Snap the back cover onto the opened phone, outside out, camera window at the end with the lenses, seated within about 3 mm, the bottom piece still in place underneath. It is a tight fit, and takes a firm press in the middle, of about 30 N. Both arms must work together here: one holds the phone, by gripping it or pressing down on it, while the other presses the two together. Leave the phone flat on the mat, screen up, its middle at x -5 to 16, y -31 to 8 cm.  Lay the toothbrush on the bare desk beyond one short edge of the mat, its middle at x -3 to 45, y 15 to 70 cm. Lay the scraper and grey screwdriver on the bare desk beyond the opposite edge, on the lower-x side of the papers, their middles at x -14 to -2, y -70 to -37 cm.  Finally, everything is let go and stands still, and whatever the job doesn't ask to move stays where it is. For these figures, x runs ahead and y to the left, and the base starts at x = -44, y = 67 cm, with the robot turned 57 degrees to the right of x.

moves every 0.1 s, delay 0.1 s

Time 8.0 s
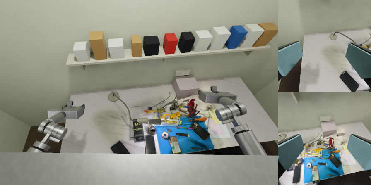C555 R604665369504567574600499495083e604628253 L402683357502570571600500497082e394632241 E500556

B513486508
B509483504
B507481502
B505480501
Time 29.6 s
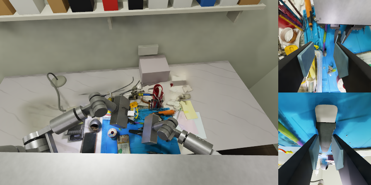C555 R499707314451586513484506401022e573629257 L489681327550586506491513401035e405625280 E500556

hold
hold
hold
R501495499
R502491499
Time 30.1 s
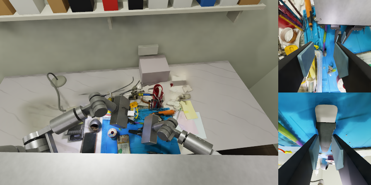C555 R498706314451586513484505402022e574629257 L489681327550586506491513401035e405625280 E500556

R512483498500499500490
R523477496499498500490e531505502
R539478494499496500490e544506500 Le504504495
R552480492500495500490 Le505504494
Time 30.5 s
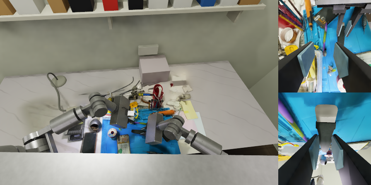C555 R505698312451586510486504401021e583631256 L489681327550586507491513401035e405625280 E500556

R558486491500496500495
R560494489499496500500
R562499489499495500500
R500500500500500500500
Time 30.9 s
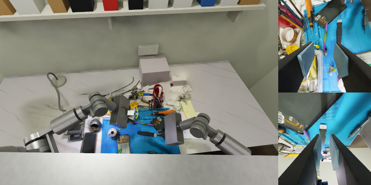C555 R526693308450586507492504400015e601632253 L489681327550586507491513401035e406625280 E500556

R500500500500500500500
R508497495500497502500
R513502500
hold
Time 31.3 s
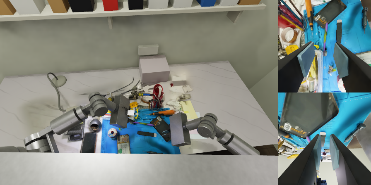C555 R533693307450586506494504400015e607631251 L489681327550586507491513401035e406625279 E500556

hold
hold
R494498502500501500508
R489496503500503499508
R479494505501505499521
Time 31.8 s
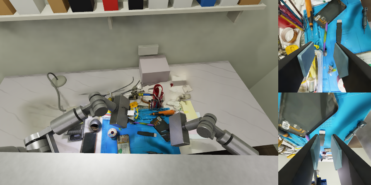C555 R532692307450586506493503400021e605632251 L489681327550586507491513401035e406625279 E500556

R472492506502506500518
R475500505501505500512
R480509504500503500506
R488510502
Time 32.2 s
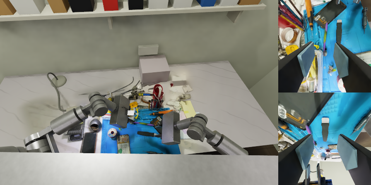C555 R522691310451586511485505401045e597632252 L489681327550586507491513401035e406625279 E500556

R493508501
R498505500
hold
hold
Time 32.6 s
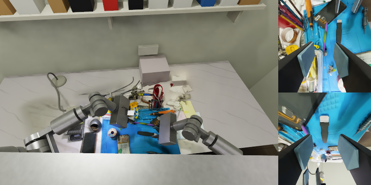C555 R520694310451586511484504401046e595633252 L489681327550586507491513401035e406625279 E500556

hold
R499501501
R499502501
R499503500
R498503500
R498503500
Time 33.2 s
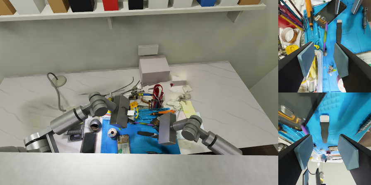C555 R519694310451586511484504401046e594633252 L489681327550586507491513401035e406625279 E500556

R499502501
R499502501
R499503500
R499503500
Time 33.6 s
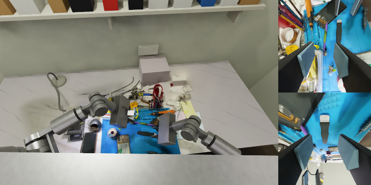C555 R519695310451586511484504401046e594633253 L489681327550586507491513401035e406625279 E500556

R498503500
R498503501
R498503501
R499503500501499500500
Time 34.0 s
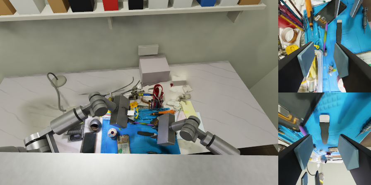C555 R518696310451586511484504401046e593633253 L489681327550586507491513401035e406625279 E500556

R499502500
R499503501
R498503501
R499503500
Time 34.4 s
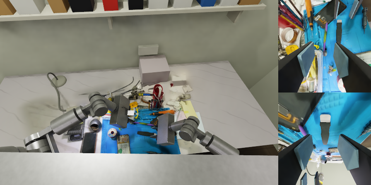C555 R517697310451586512485505401046e593632253 L489681327550586507491513401035e406625279 E500556

R499503500
R499503501
R498503501
R498503500
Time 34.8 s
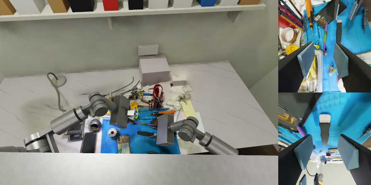C555 R517698311451586512485505401046e593632253 L489681327550586507491513401035e406625279 E500556

R499503500
R499503501
R498502501
R498502501
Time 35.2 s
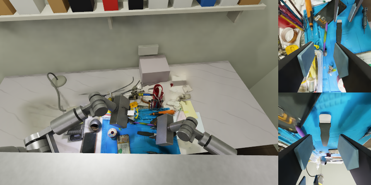C555 R517699311451586512485505401046e592632253 L489681327550586507491513401035e406625279 E500556

R499503500
R499503500
R499503501
R498503501
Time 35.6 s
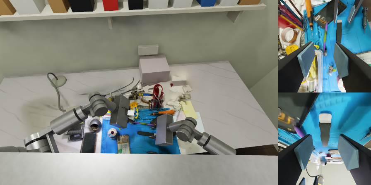C555 R516700311451586512485505401046e591632253 L489681327550586507491513401035e406625279 E500556

R498502500
R498503500
R499503501
R499503501
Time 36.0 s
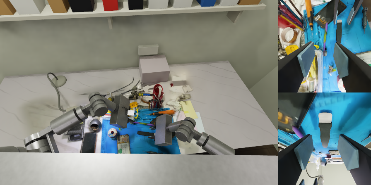C555 R515701311451586512485505401046e591632253 L489681327550586507491513401035e406625279 E500556

R498503500
R498502500
R499502501e502499505
R499503501e503499505
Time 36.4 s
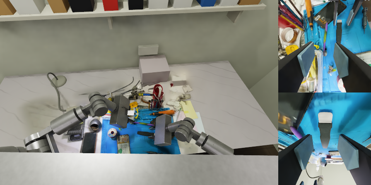C555 R514702311451586512486505401046e590632254 L489681327550586507491513401035e406625279 E500556

R499503501
R499503500500499500500
R499503500
R499503501
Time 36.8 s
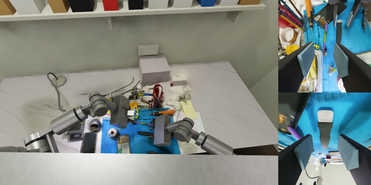C555 R514703311451586512486505401046e591632255 L489681327550586507491513401035e406625279 E500556

R499503501
R498503500
R498502500
R499502501
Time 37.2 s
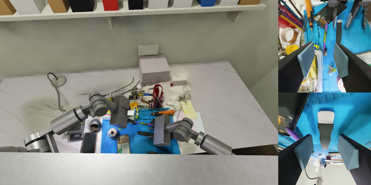C555 R514704311451586511486505401046e590632255 L489681327550586507491513401035e406625279 E500556

R499503501
R498503501
R498503500
R499503500
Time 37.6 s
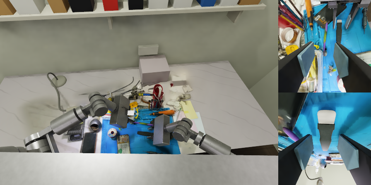C555 R513705312451586512486505401046e589632256 L489681327550586507491513401035e406625279 E500556

R499503500
R498503501
R499502501
R499501500e504499505
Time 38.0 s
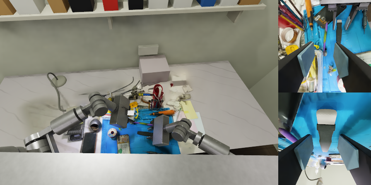C555 R513706312451586511486505401046e589631256 L489681327550586507491513401035e406625279 E500556

R499502500e504499505
R500503501
R499502501
hold
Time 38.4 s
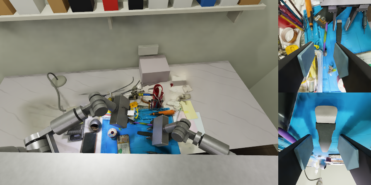C555 R512707312451586511487505401046e589631257 L489681327550586507491513401035e406625279 E500556

R499502500
R499502500
R499502501
R499502501
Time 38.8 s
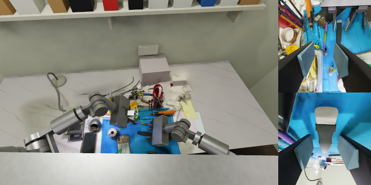C555 R512707312451586511486505401046e589631257 L489681327550586507491513401035e406625279 E500556

R500500500
R500500500
hold
hold
R500500500500500500490
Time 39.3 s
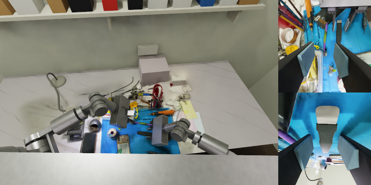C555 R512707312451586511486505401046e589631258 L489681327550586507491513401035e406625279 E500556

R500500500500500500490
R500500500500500500481
R500500500500500500485
R500500500500500500483
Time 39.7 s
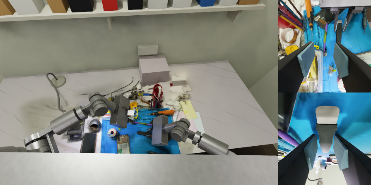C555 R512707312451586511486505401028e589631258 L489681327550586507491513401035e406625279 E500556

R500500500500500500487
R500501500500500500490
R500501500500500500490
R500500500500500500490
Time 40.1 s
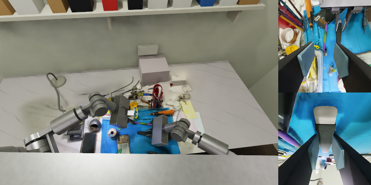C555 R512707312451586511486505401023e589631258 L489681327550586507491513401035e406625279 E500556

hold
R500496500
R501491500
R512482498
R522475496499498500490
R538477493499496500490
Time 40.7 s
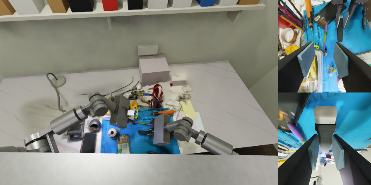C555 R515701311450586510488505401023e594631257 L489681327550586507491513401035e406625279 E500556

R549479491500496500490
R557487490499496500490
R559494489499495500490
R561499489499495499490e541493483
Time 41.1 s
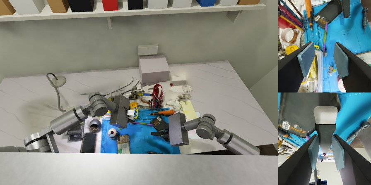C555 R535693307449586506495504400024e611629253 L489681327550586507491513401035e406625279 E500556

R561501488498495500490e537491482
R558502488499495500490 L502503500
R558503489499496499490 L503506500
R554511489498496499490 L506511501
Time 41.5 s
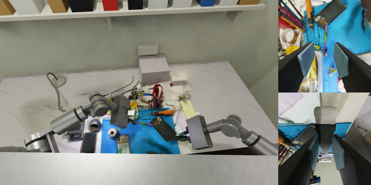C555 R560694301449586500503502400024e627625246 L490681327550586507491513401035e407625279 E500556

R550519490499496500490 L509516501500499500500
R540522492499497500490 L511519501
R532523494 L511520501
R518519496 L510518501500499500500
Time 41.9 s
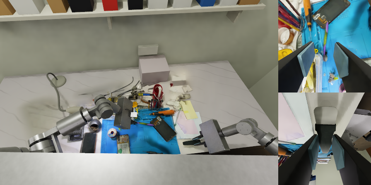C555 R578700297450586496508501400024e636621243 L493687328550586507492513401035e410625279 E500556

R508515498500499500490 L509516501
R502510500 L506510500
R500506500 L503504500
R500503500
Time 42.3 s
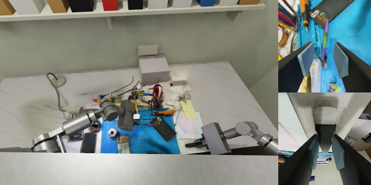C555 R583707296450586496509500400024e635621242 L496694328550586508493513401035e414625278 E500556

hold
hold
hold
R500500500500500500514 L502505501
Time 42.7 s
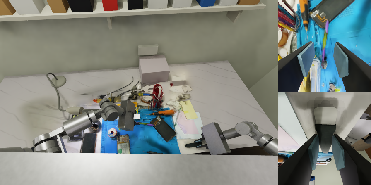C555 R583707296450586496509500400024e635621242 L497694328550586508493513401035e415625278 E500556

R500500500500500500509 L505508501
R500500500500500500513 L510515501500501500500
R500499500500500500508 L514521503
R503494500 L512519503500501500500
